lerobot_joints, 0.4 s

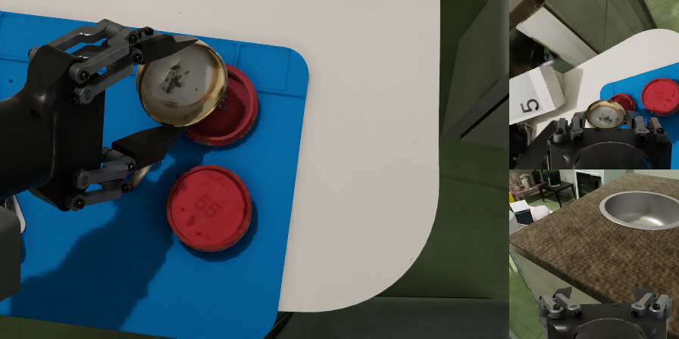R joints -132 50 110 123 51 -36 -55, 296 -441 236, 74 32 -59, 40 -92 0, 90. L joints 131 -23 -69 -124 4 -15 32, 306 241 54, 40 -60 -69, -83 9 -56, 57. Camera 167 188 715, 13 1 -99, 2 -100 -1
{"right_j1.pos": -132.0, "right_j2.pos": 50.2, "right_j3.pos": 109.8, "right_j4.pos": 122.9, "right_j5.pos": 51.0, "right_j6.pos": -35.8, "right_j7.pos": -55.1, "right_grip.pos": 100, "left_j1.pos": 131.0, "left_j2.pos": -23.1, "left_j3.pos": -68.8, "left_j4.pos": -124.0, "left_j5.pos": 3.8, "left_j6.pos": -15.2, "left_j7.pos": 31.8, "left_grip.pos": 63}

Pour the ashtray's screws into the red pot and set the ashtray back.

{"right_j1.pos": -132.0, "right_j2.pos": 50.2, "right_j3.pos": 109.8, "right_j4.pos": 122.9, "right_j5.pos": 51.0, "right_j6.pos": -35.8, "right_j7.pos": -55.1, "right_grip.pos": 100, "left_j1.pos": 135.0, "left_j2.pos": -27.6, "left_j3.pos": -71.1, "left_j4.pos": -116.9, "left_j5.pos": -13.0, "left_j6.pos": -21.6, "left_j7.pos": 41.6, "left_grip.pos": 52}
